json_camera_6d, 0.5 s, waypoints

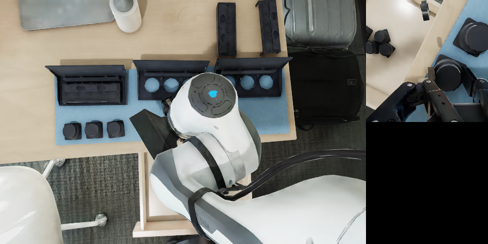R -17 20 761, -17 17 97, -52 -85 6, 41. Camera 793, 4 -7 -100
{"arm": {"position": [-0.017, 0.020, 0.761], "rotation": [-0.835, 0.498, -0.234, -0.524, -0.850, 0.059], "gripper": 0.041}}

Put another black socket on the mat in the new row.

{"arm": {"position": [-0.024, 0.012, 0.771], "rotation": [-0.818, 0.518, -0.248, -0.545, -0.837, 0.048], "gripper": 0.002}}
